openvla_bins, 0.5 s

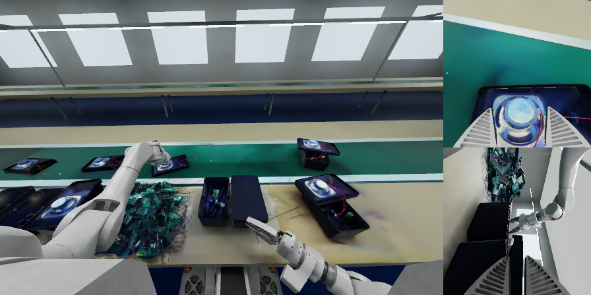R 112 296 536, -81 -35 47, -2 -79 -62, 20. L -388 88 908, -26 21 94, 92 -24 31, 74. Base. Camera 654, -2 -83 -56

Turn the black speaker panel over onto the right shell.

129 132 131 128 127 129 0 124 131 141 128 128 128 156 128 128 128
